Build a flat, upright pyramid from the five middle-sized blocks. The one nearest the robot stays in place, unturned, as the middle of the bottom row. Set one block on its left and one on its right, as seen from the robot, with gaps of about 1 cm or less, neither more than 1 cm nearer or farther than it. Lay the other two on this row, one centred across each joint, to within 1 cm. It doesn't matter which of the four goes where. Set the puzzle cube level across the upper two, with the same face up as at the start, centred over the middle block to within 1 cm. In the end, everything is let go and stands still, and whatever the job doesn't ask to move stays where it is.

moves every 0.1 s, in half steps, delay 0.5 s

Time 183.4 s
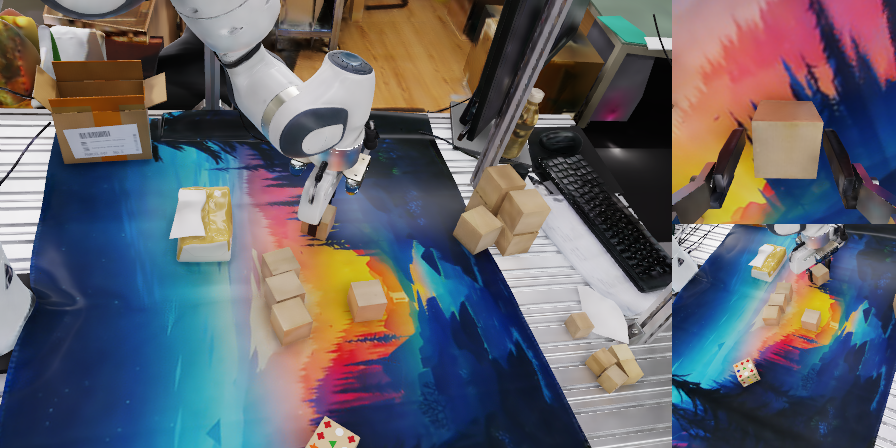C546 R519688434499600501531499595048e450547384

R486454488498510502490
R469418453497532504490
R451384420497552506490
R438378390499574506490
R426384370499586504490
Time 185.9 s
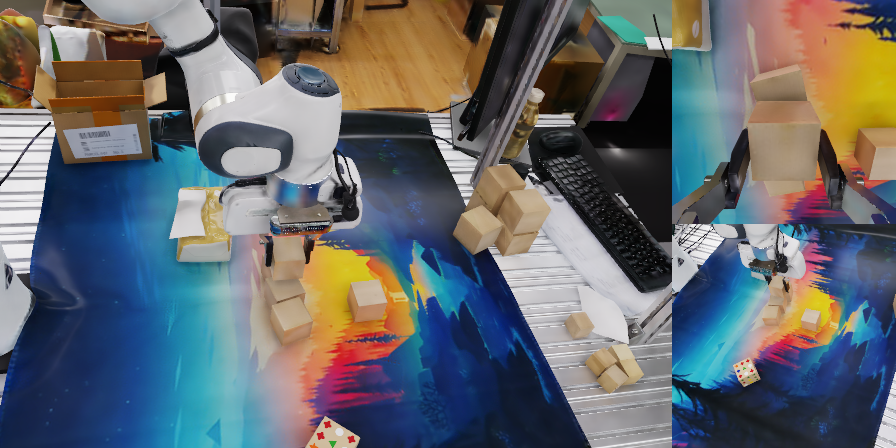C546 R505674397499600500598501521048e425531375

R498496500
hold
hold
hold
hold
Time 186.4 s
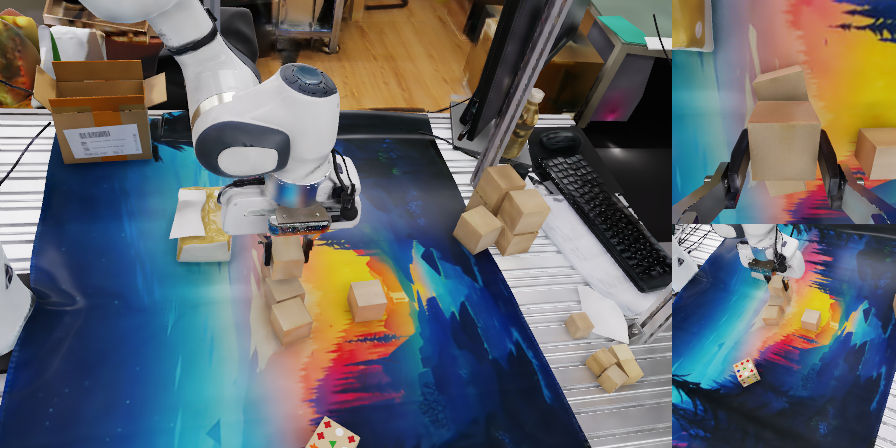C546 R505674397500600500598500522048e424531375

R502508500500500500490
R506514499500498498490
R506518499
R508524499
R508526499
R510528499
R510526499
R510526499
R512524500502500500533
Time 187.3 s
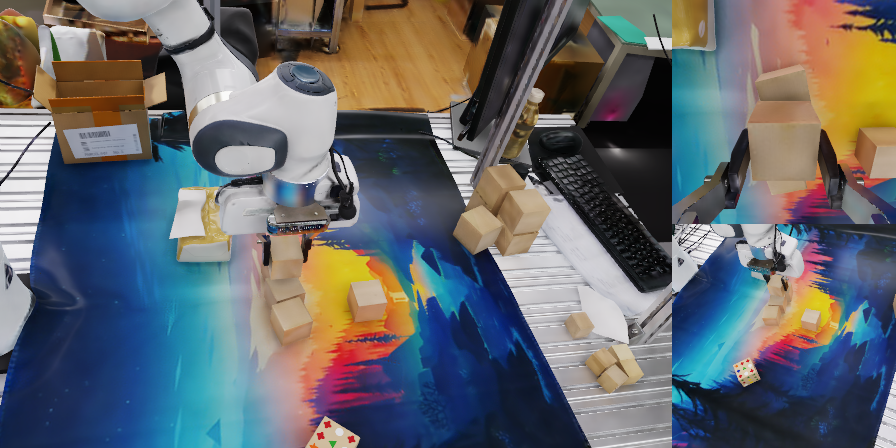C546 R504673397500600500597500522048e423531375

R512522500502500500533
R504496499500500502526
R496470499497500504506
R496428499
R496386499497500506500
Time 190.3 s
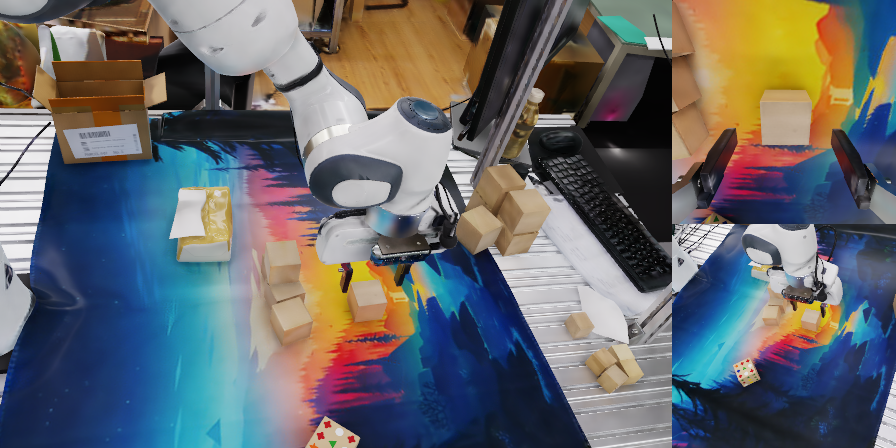C546 R540677390500600500597500525079e447544372

R496496497
R496496499
R496496499
R496496499
R496496499
R500516500
R504536501500500498500
R506558501
R508578501501500496500
R506576503
R504568503
R502546502500500500460
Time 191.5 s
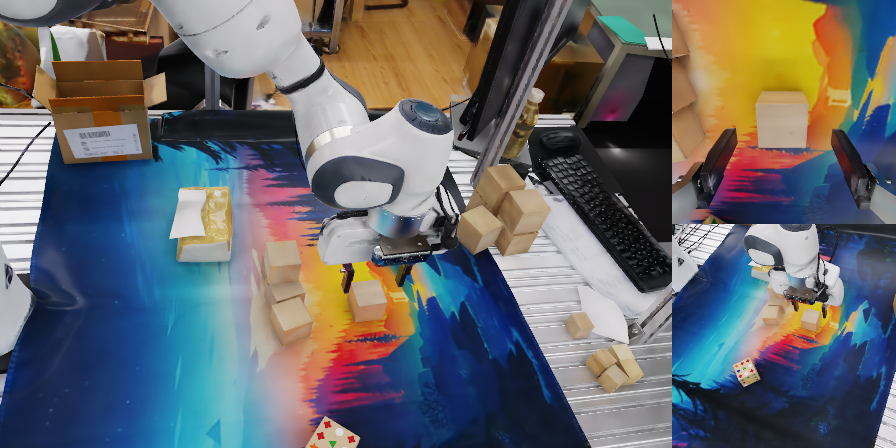C546 R541677391500600500597500525079e449545372

R504526501500500500460
R506512501498500500460
R506508501498500500460
R506508501500500500460
R506508501500502500460
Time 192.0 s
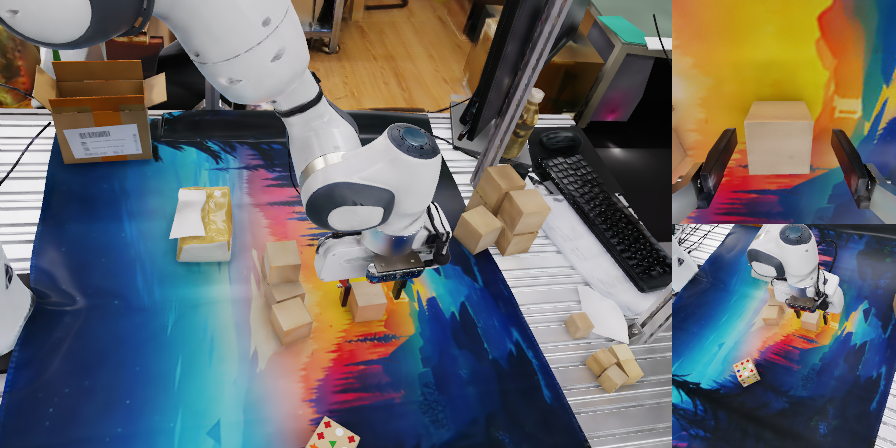C546 R541688391502600501597498525064e453549373

R496482497499502504490
R488456496499500506490
R449420486499500508490
R413386475499502508490
R368376464501502506490
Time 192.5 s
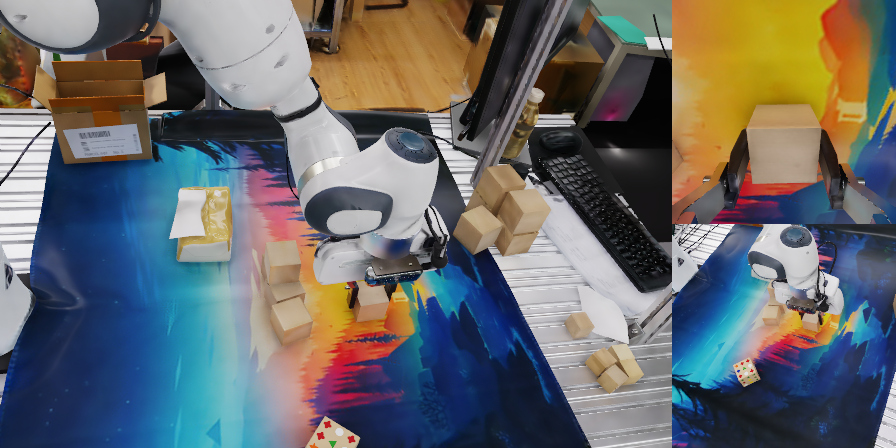C546 R541688391502600500597498525050e454549373

R333380455
R324414458504502503490
R330446463
R364480480504502501490
R400506493
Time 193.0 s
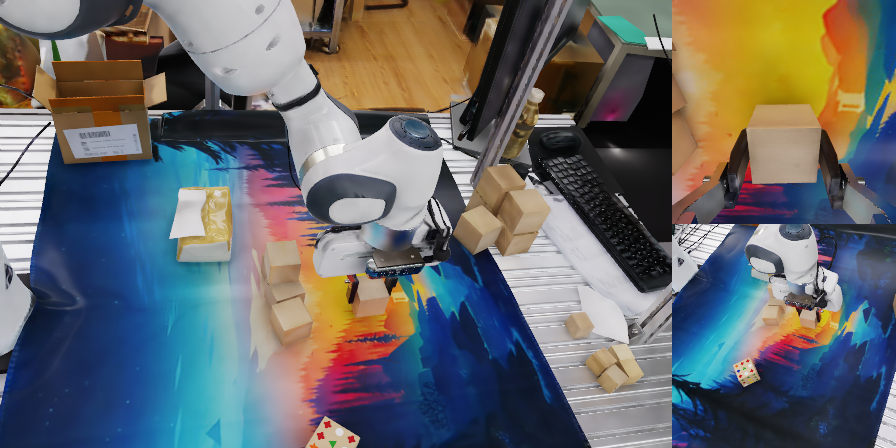C546 R537679389501600498597500524050e447544373

R433516502507500497490
R455520505506500499490
R471510504
R481500503
R488496502
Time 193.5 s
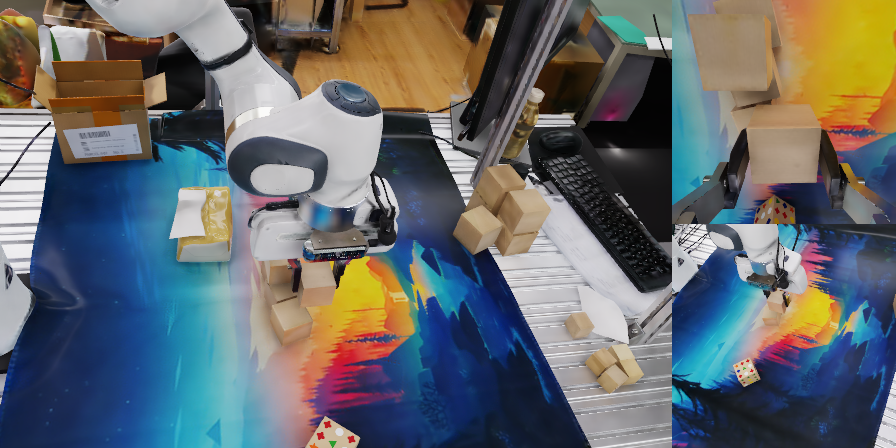C546 R513671383500600497597501522049e428532372

R488494502
R488494502
R488494502
R488494500
R490494499
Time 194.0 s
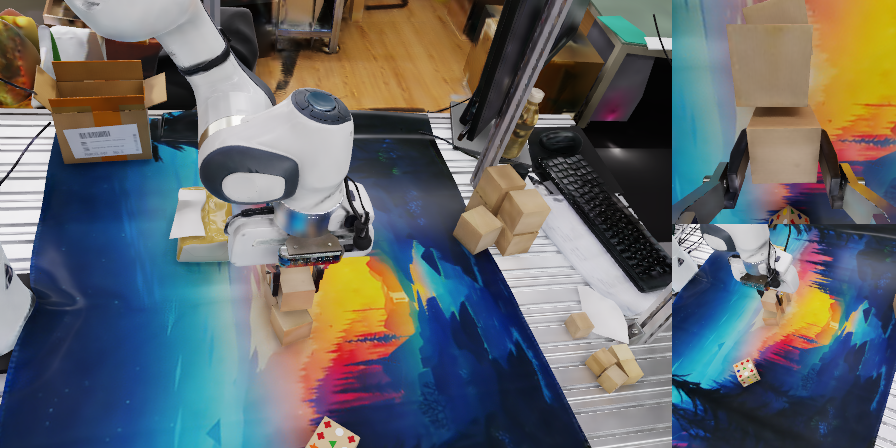C546 R509674383500600498597500523049e426532372

R492492497
R494492497
R496492499
R498494502
R500498502
hold
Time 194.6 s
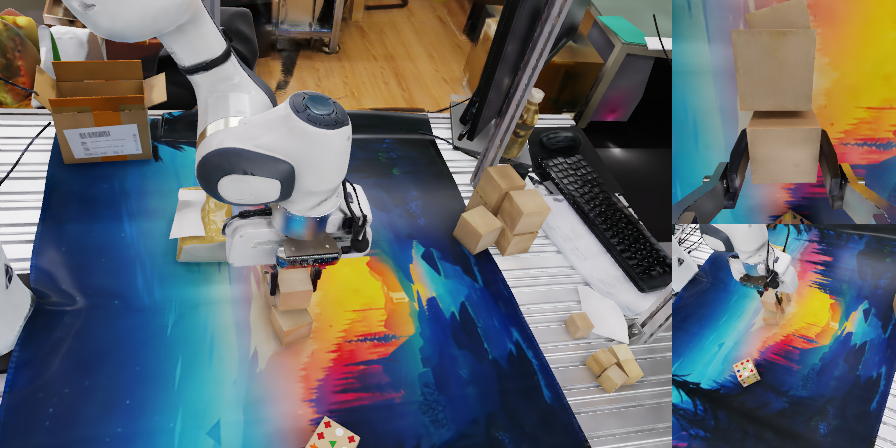C546 R508674383500600500597500522049e425532372

hold
hold
hold
hold
hold
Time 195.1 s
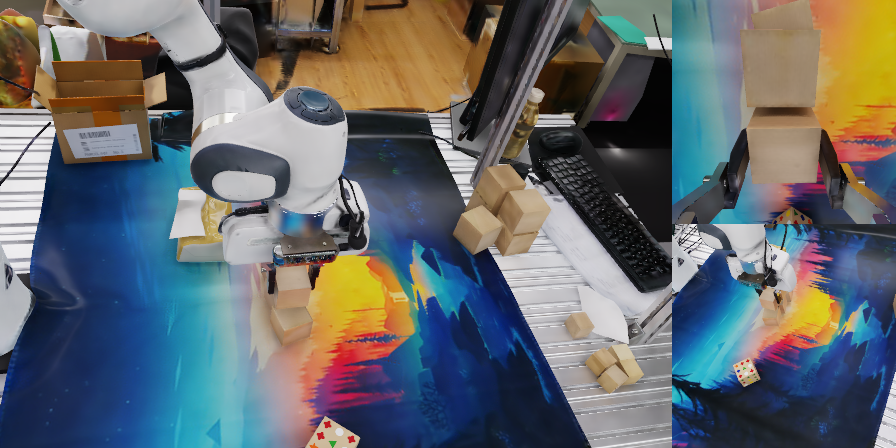C546 R508673383501600500597499523049e424531372

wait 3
R506510503
R510516503500500498490
R509522505
R509530505502502498490
R509532505
R509532505
R508524503
R508518503
R508512503500502498531
R510510501500502498531
R502482500500502502525
R492456499497500504506
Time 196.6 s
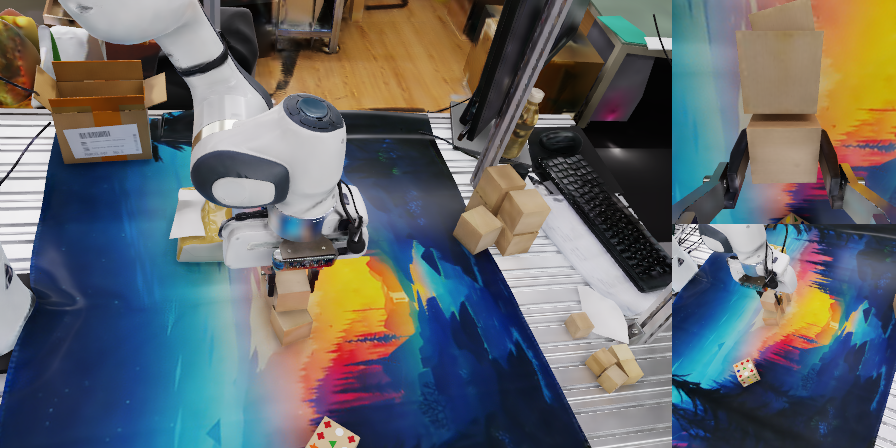C546 R507676384500600501597499523049e426532372

R495426493497504504500
R498400488498506502500
R516408446498522500500
R531428403498536498500
R547466357499552496500
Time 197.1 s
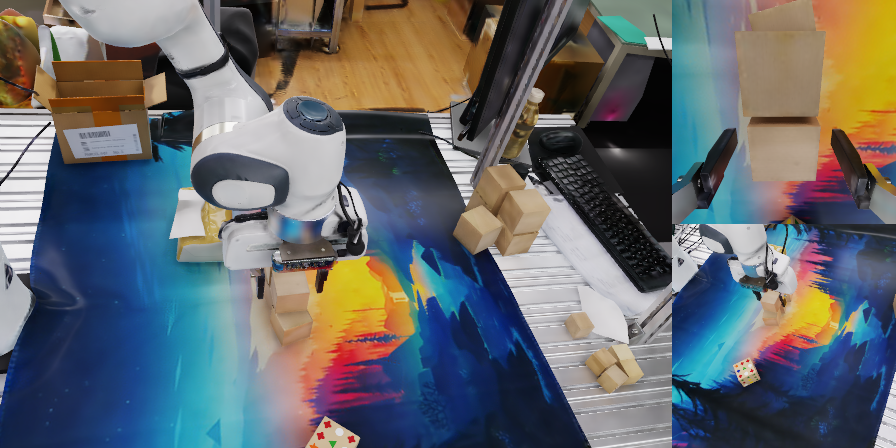C546 R507676383499600501597500522079e425531372

R557498333501560496500
R560524325500564500500
R566542328500566500500
R571560339500564502500
R574570345500562502500
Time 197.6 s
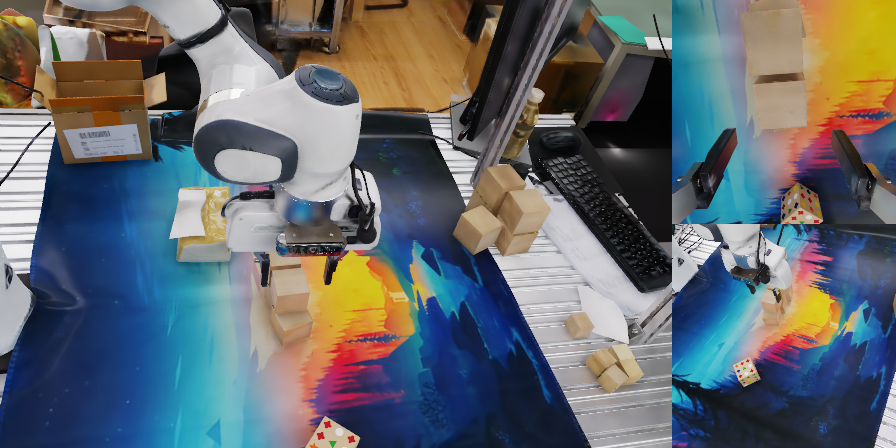C546 R510661373500600500600500509080e418529371

R564572372500552502500
R554568397500542502500
R541560431500530502500
R531550454500522502500
R524536475498514500500
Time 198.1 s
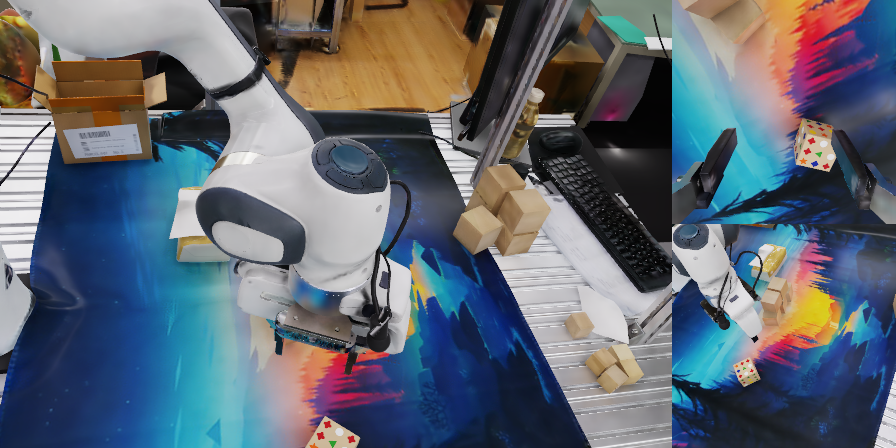C546 R518664341501600500595499469080e425532364

R518524485498508500500
R516516488498506500500
R514514490
R514512490
R512514490
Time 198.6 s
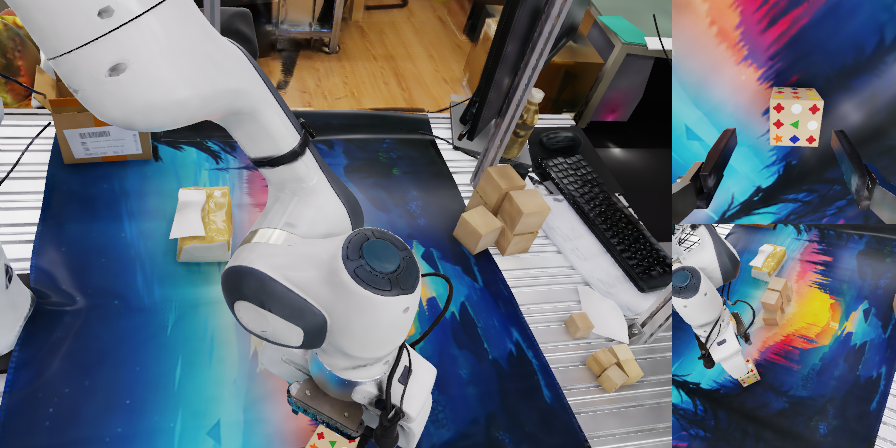C546 R523673328500600501588501452080e436537358

R510514489
R507512491
R505508493
R503504496
hold
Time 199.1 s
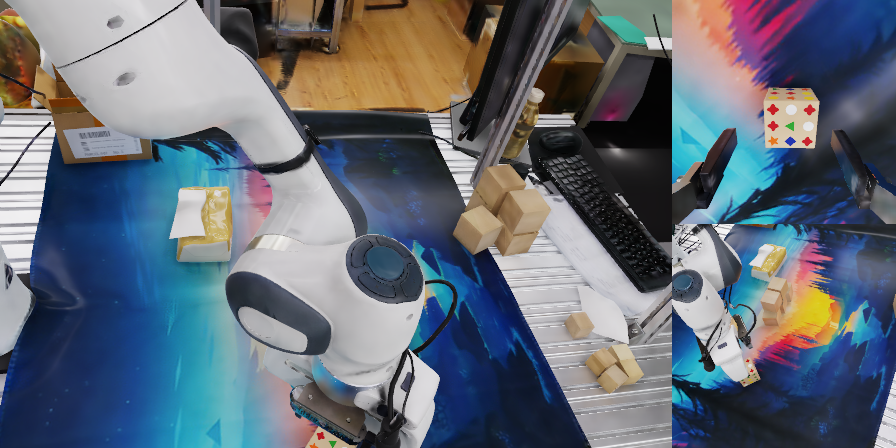C546 R524673328500600501587500451080e438538358

R498496500
R498496502
R498496502
R498496502
R498496502
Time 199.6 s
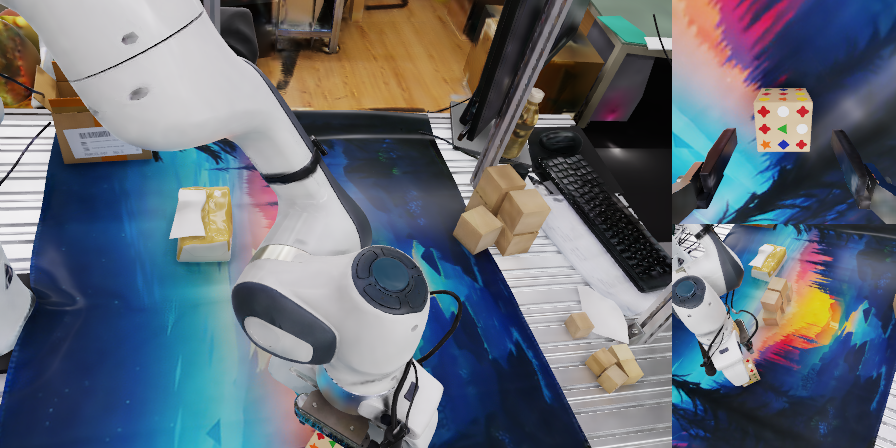C546 R526675327500600500586500450080e440540357

R498496502
R498496502
R498496502
R500518500
R502540498498500498500
R507566497
R507588497498500498500
R504588499
R504576501
R504550503500500500460
R508526501500500500460
R508512501500500500460
R508508501502500500460
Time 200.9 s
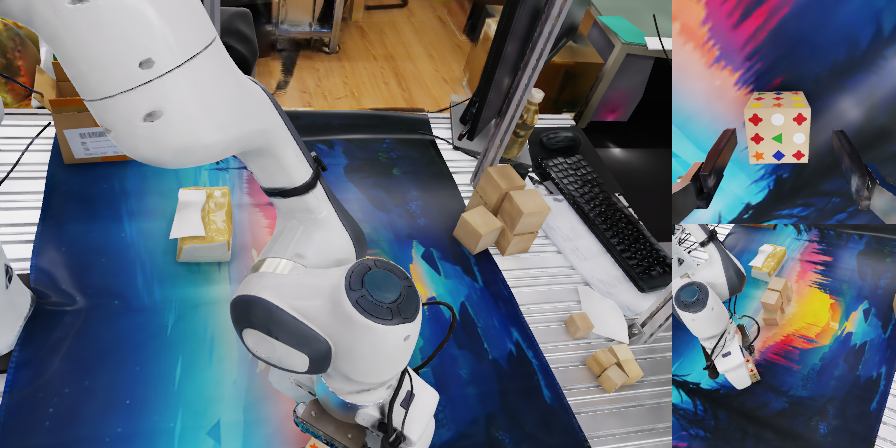C546 R526683326502600499586498450080e443542356

R506510501502500500460
R506510501502500500460
R494484515502504502490
R481456530503510505490
R463420569503524507490
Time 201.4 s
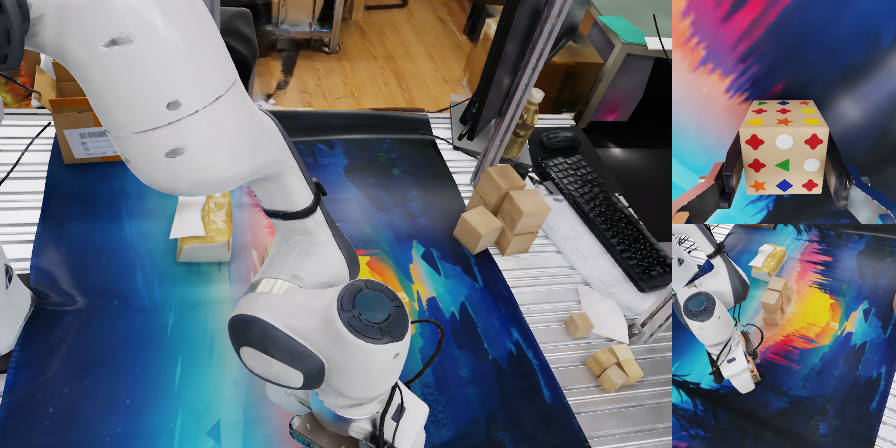C546 R526688326502600499587498450055e447545355

R446386607503536507490
R435366640501544504490
R420362654499550504490
R412374657498554502490
R410388654498556502490
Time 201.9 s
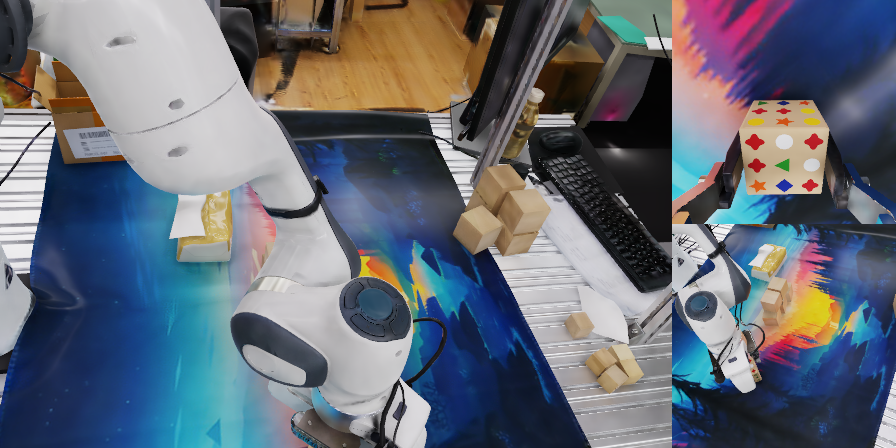C546 R526687329500600499584499446055e444543357

R410406654498558500490
R414418655500558500490
R422442644498556500490
R430460633498552500490
R445490597498540498490
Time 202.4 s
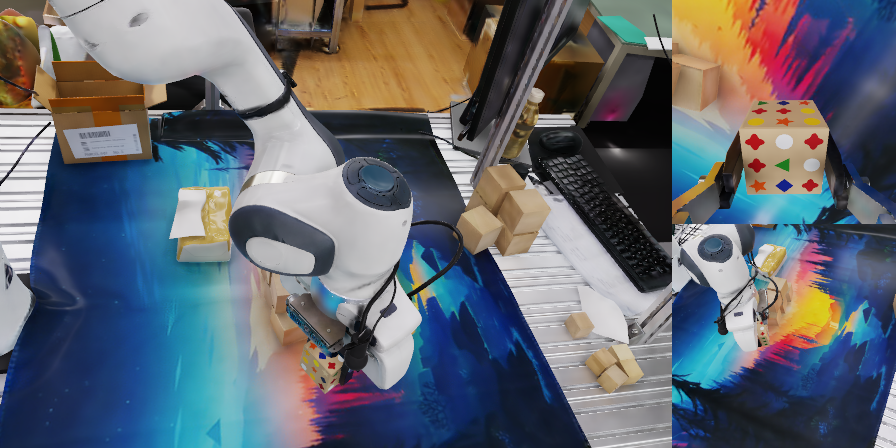C546 R520667357499600500561501421055e429533367

R456512566500530498490
R468524528500518500490
R475526506500510500490
R482520497
R488512496
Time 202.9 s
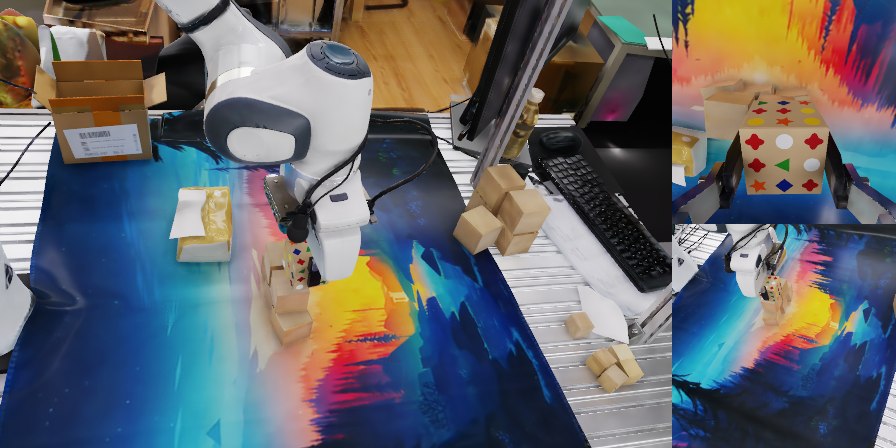C546 R511657386500600500530500405055e415529373

R492508497
R494504499
R494504499
R494504497
R494504497
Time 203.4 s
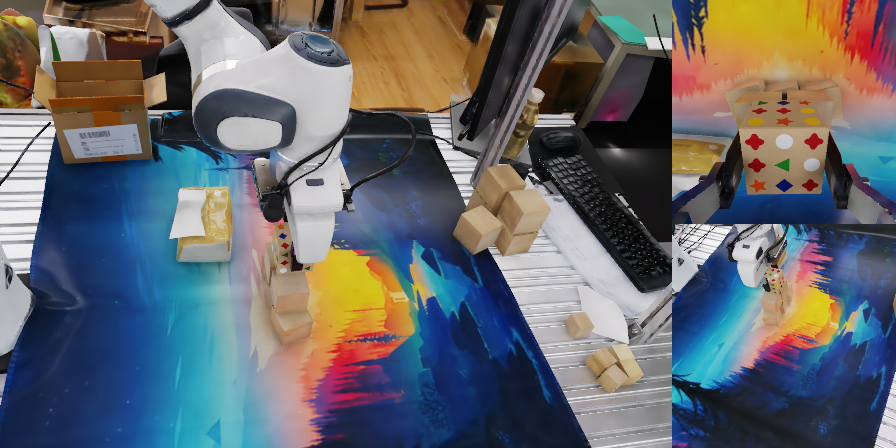C546 R507661390499600500523500403055e414528374

R494504499
R496502499
R498498500
hold
hold
hold
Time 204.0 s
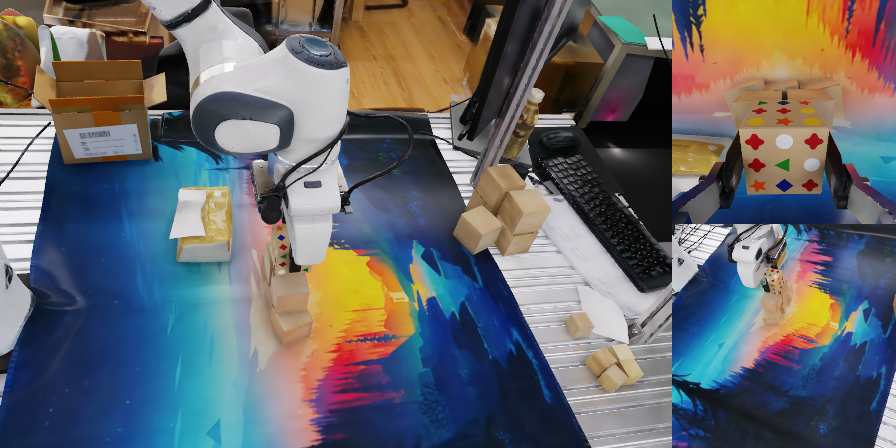C546 R507662390499600500522500403055e414528374

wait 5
R506502499
R510508499501502496490
R512512500
R508520499
R504524501
R502526500
R500524500
R500520500
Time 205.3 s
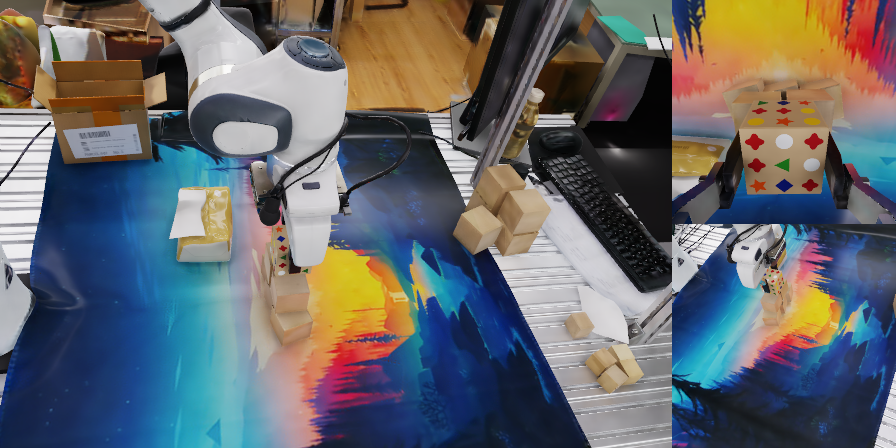C546 R507661390501600500522500402055e414528374

R500518500500500502526
R500516500500500502526
R494492497499500504521
R486468496499500508500
R481430495499500508500
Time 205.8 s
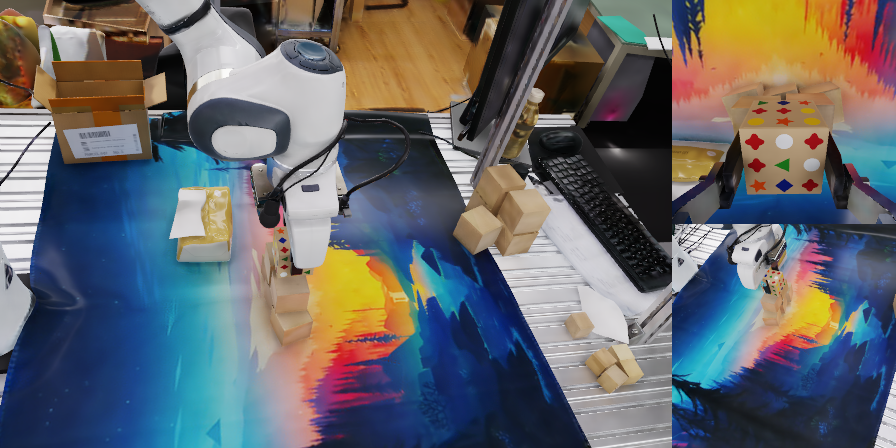C546 R508663390502600500521500402055e415529374

R476394496499498506500
R470384496
R462390496500498498500
R458416498
R458442498
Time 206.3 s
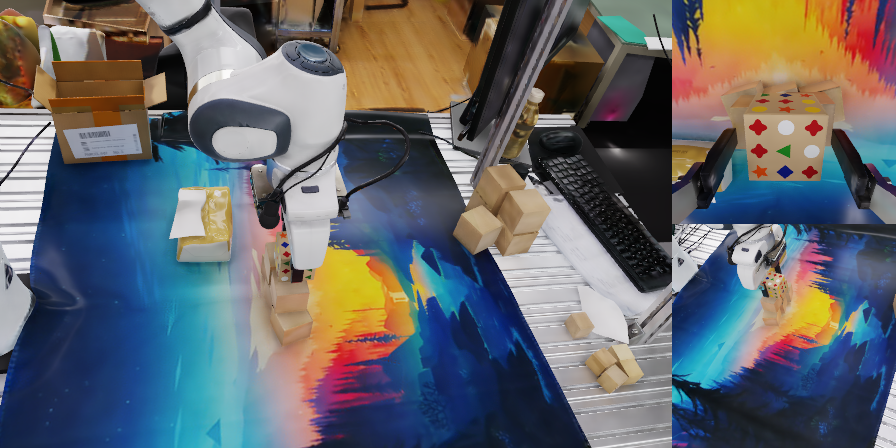C546 R507662390499600500521500402079e412528374

R462468498
R470484500
R475490502
R479492503
R481490503
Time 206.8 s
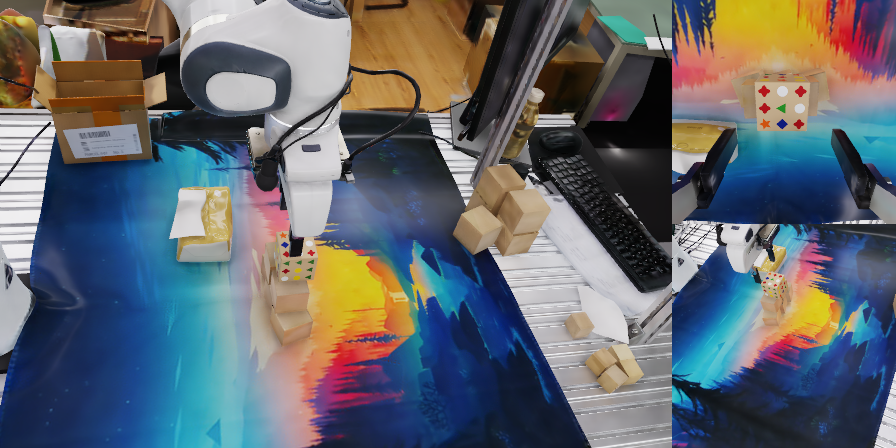C546 R504645389501600498521498402079e401527373

R483490504
R483488504
R487490504
R491492503
R496496501
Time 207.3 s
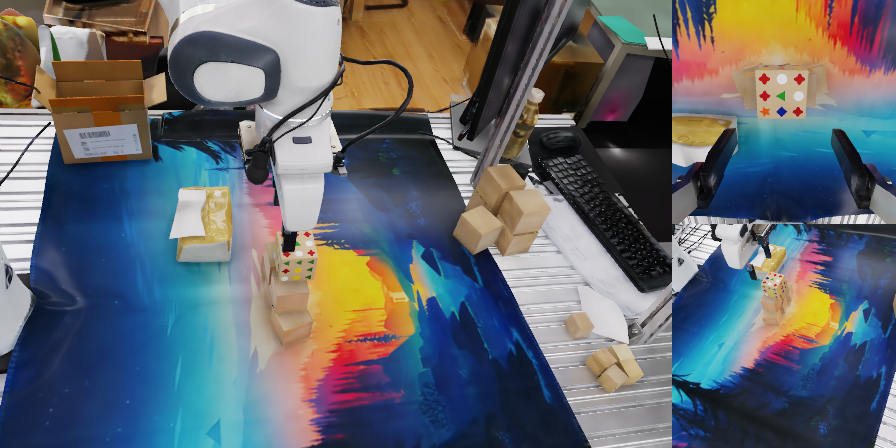C546 R503645388500600498521498402079e397527373

hold
hold
R502504500
R504504501
R504502501
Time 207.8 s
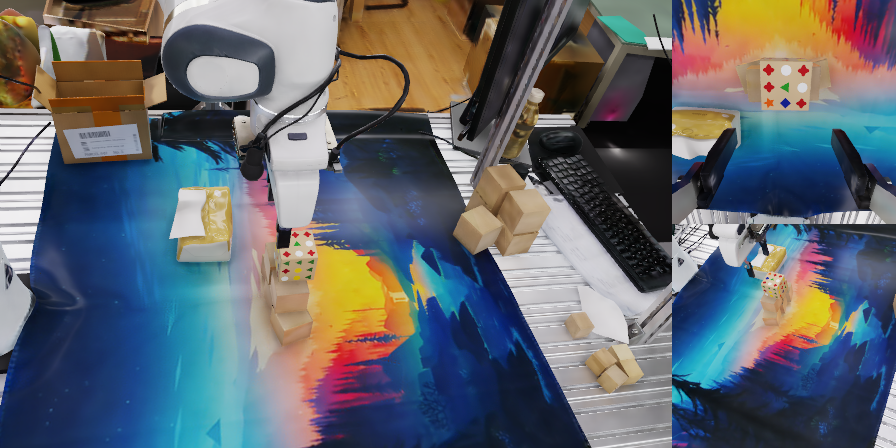C546 R500643389500600499522500402079e395527372

R504502501
R504502501
R504502501
R504502501
R520516503500500498500
R536528505
R551552508
R563574509500502498500
R559590509
R551598508
R540594504
R532584501
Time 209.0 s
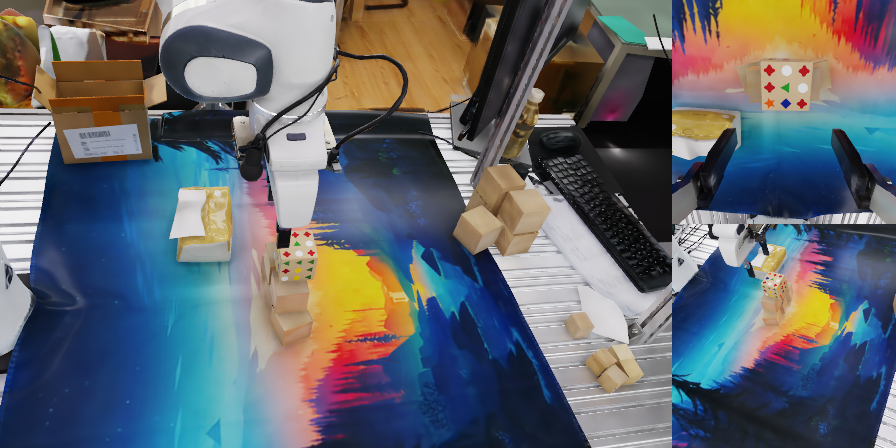C546 R502644389501600500522500402079e398527373

R524564500
R521548497
R519528497496502497460
R519516497496500497460
R519508497496500497460
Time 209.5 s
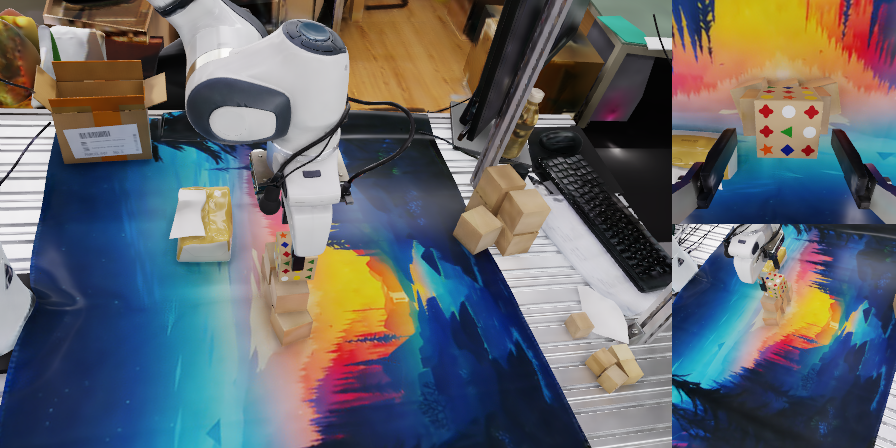C546 R507660391500600502522501402079e411528374

R515502496496500497460e516504500
R514502498496500497460
R514502498496500497460
R507494497496500499490
R501486496496500501490
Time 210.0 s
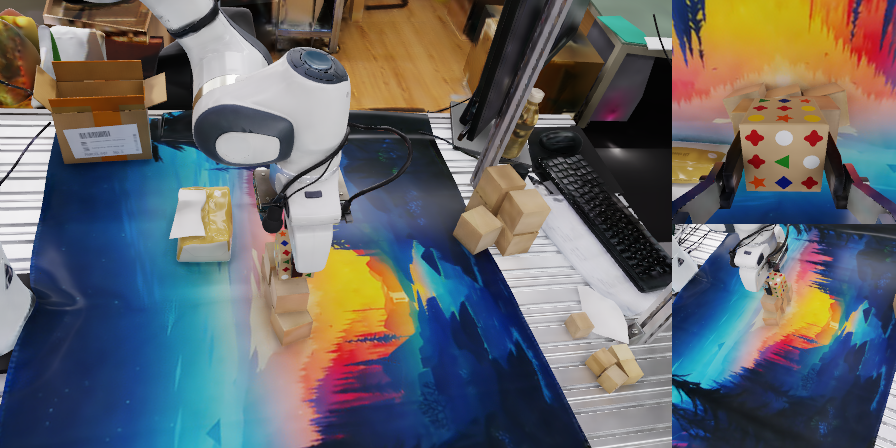C546 R508665391500600502521502402054e417529374

R495484495
R491482495
R488486496
R488488496
R490494497
R490498497
R490500497
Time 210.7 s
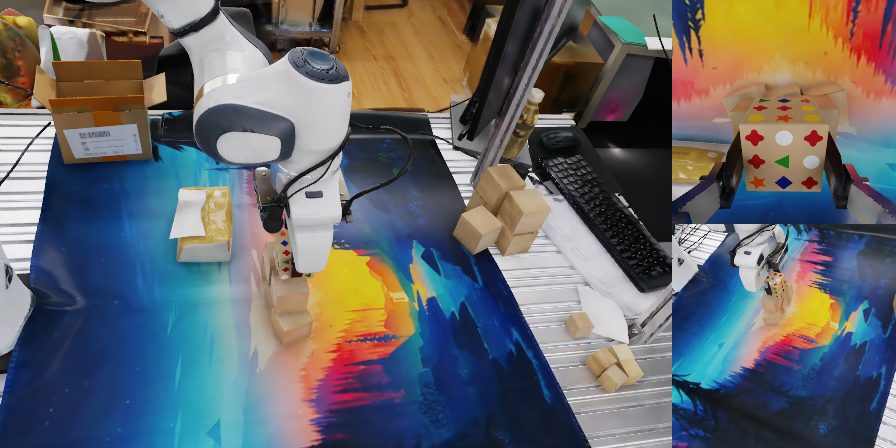C546 R508664391499600502521502402054e417529374

R492502497
R494502497
R494500497
R494500497
R494500497
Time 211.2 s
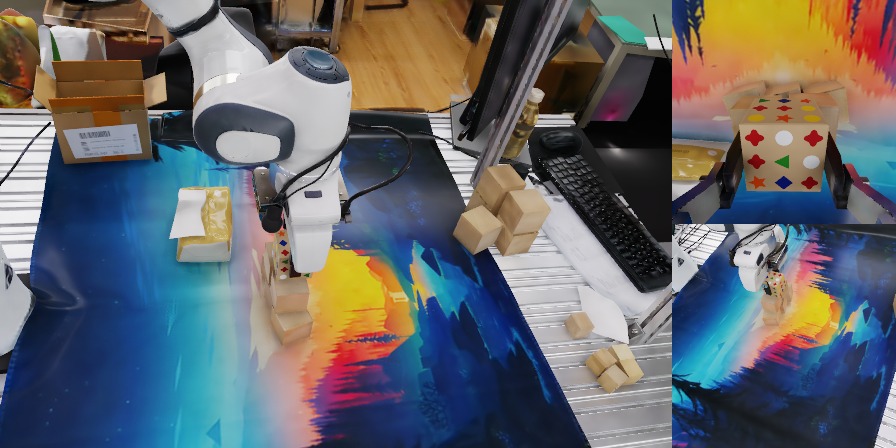C546 R507664390499600502521502402054e417529374

R494500497
R494500497
R494500497
R494500497
R494500497
R496500499
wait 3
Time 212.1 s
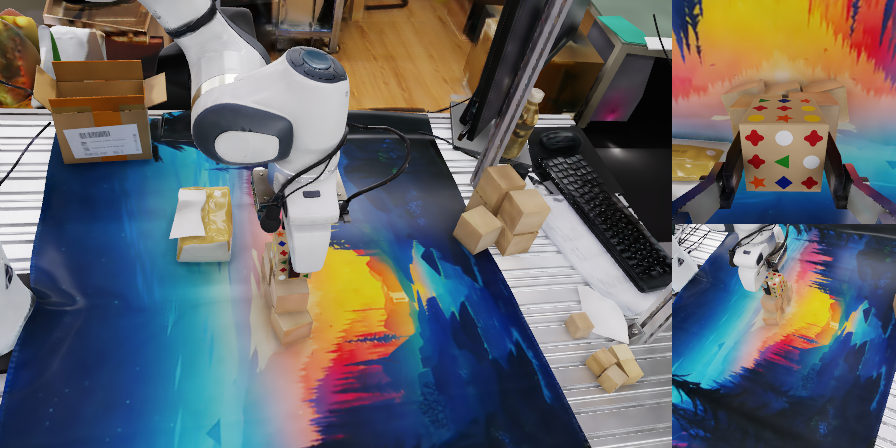C546 R507665390499600501521501402054e416529374

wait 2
R502500498500500500527
R500500498500500500527
R496476497500500502521
R496450497
R490414497
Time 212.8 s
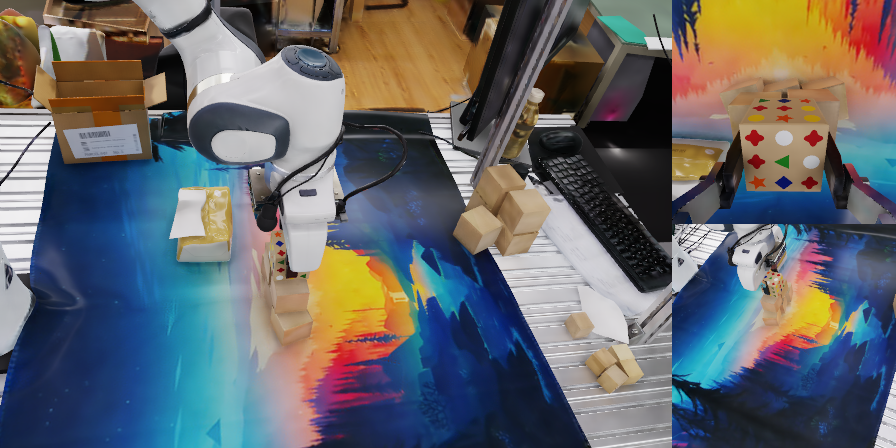C546 R506665390499600500521500402054e416529374

R486384496
R482384497
R476396498
R476424500
R476450500504500499500
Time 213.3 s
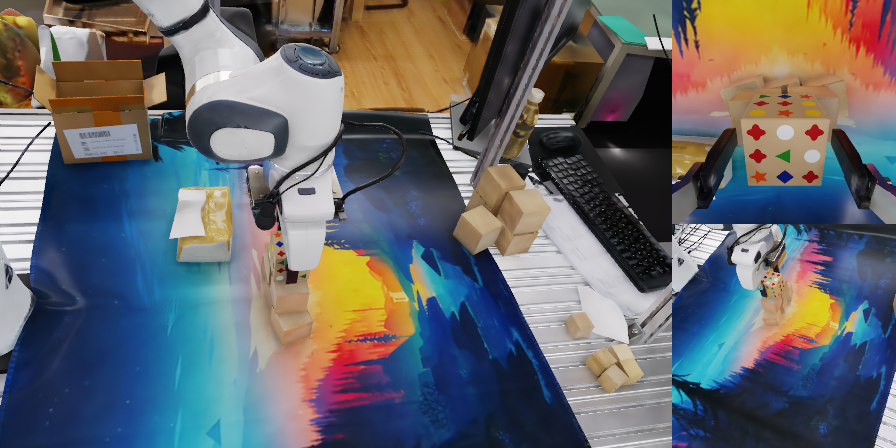C546 R505662390499600499521500402079e412528374

R481474503
R487488506
R493492507
R497494508
R499492508
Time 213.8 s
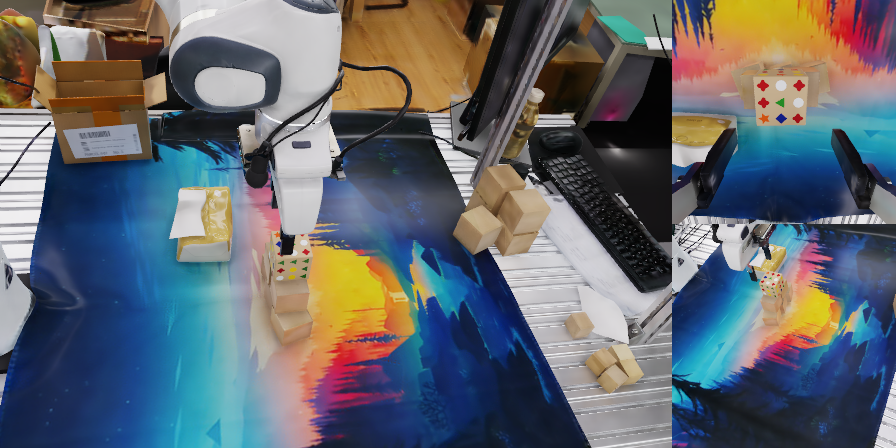C546 R502645388500600498521498402079e398527373

R499492508
R501492506
R503494505
R504496503
R504498501
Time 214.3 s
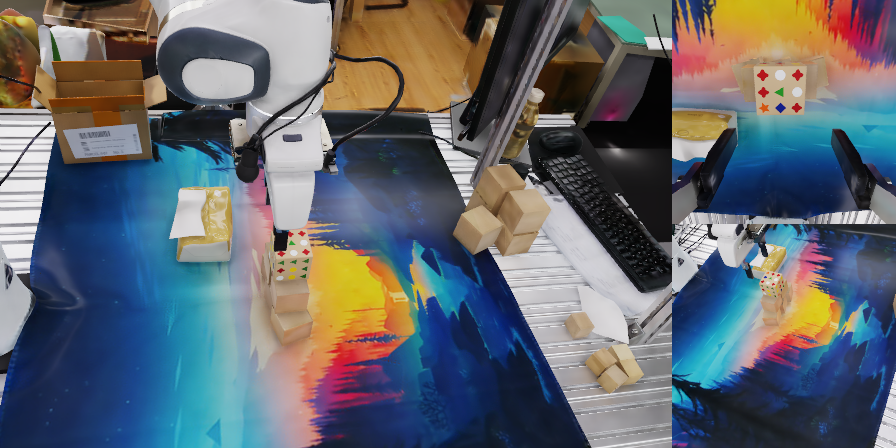C546 R500644388500600498521498402079e394527372

hold
hold
hold
hold
hold
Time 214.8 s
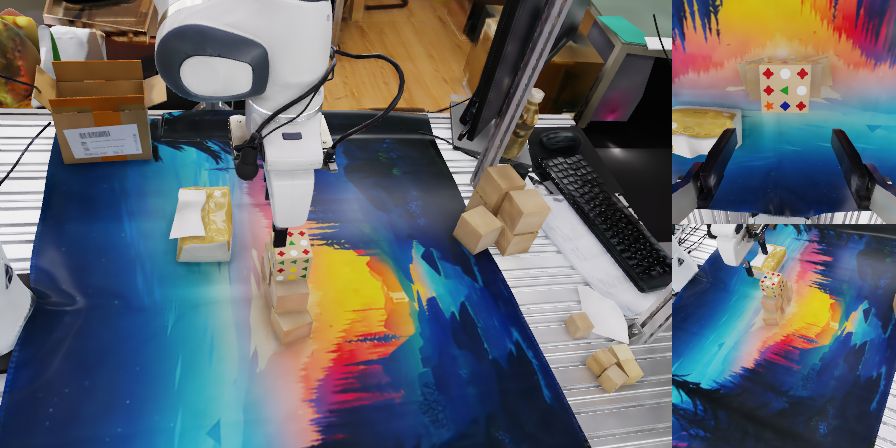C546 R500643389500600500521500402079e394527372

hold
hold
hold
hold
hold
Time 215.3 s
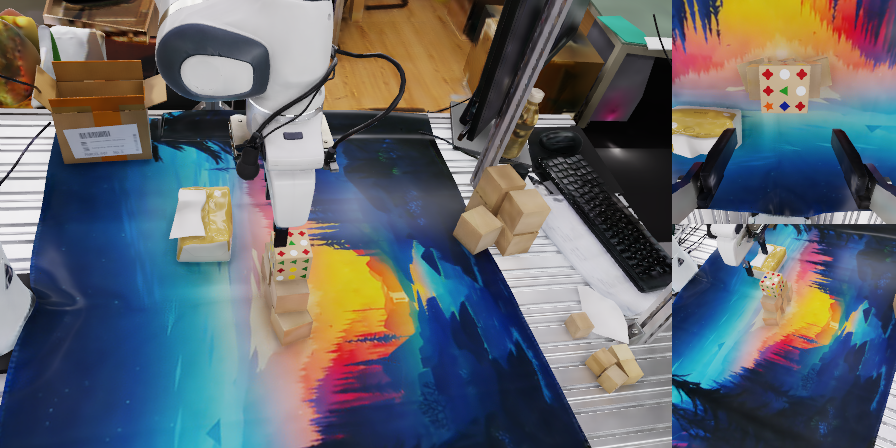C546 R500643389500600500521500402079e394527372

hold
hold
hold
hold
hold
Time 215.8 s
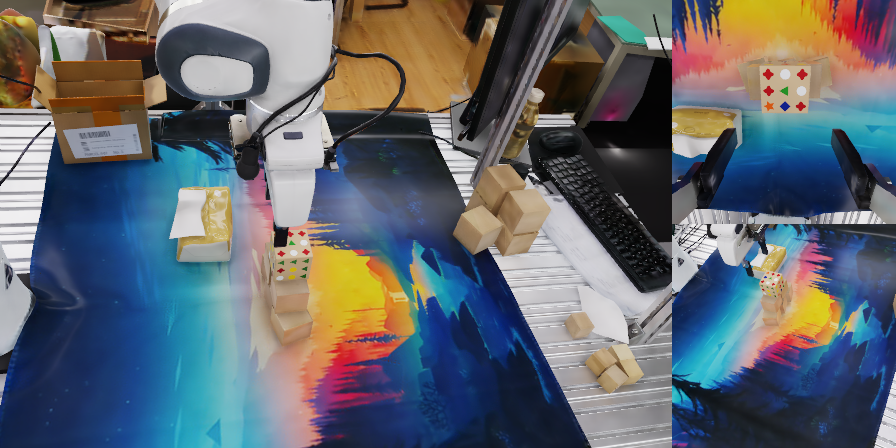C546 R500643389500600500521500402079e394527372

hold
hold
hold
hold
hold
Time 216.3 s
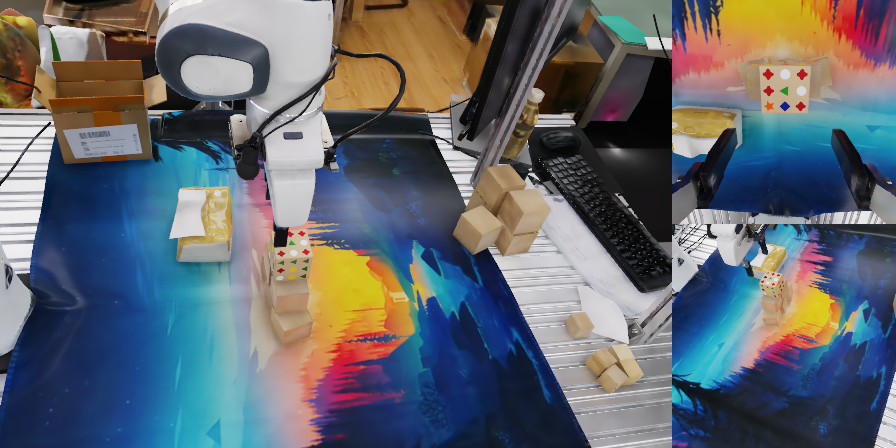C546 R500643389500600500521500402079e394527372

done
